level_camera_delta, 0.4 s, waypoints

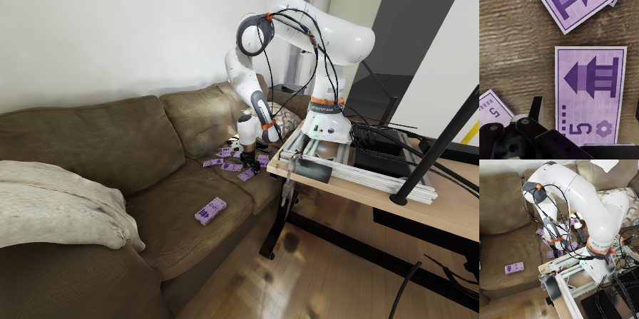R 66 609 784, 12 99 6, 62 -3 -78, 87. Camera 779, 0 56 83, 100 0 0

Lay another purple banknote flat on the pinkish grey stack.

R497505496497499503501
